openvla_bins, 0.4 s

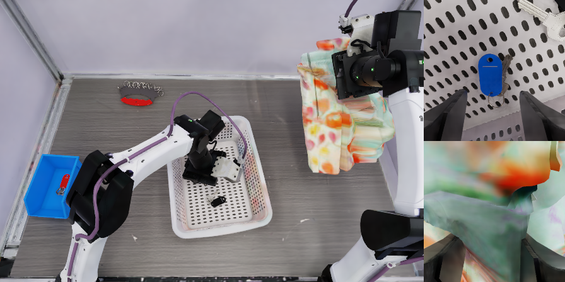R 325 -129 669, 6 -23 97, 96 -24 -12, 44. L -36 100 864, 25 55 80, -33 82 -47, 50. Camera 841, 1 -49 -87

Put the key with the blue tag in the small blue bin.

128 128 128 128 128 128 0 128 135 141 128 128 128 145
